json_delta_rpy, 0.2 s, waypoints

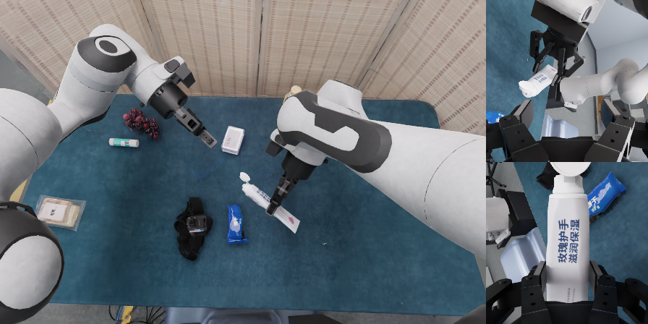R 397 -94 174, -55 42 -72, 58 -42 -70, 42. L 521 52 301, -65 -68 -35, -44 -5 90, 70. Camera 228 -5 880, 38 -2 -92, -6 -100 0

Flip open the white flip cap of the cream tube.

{"right": {"position": {"x": -5.5, "y": -5.7, "z": -16.2}, "rotation": {"roll": -10.6, "pitch": -3.5, "yaw": -6.6}, "grip": 0.03}, "left": {"position": {"x": -1.0, "y": 0.4, "z": 1.1}, "rotation": {"roll": 0.1, "pitch": -0.2, "yaw": 0.0}}}
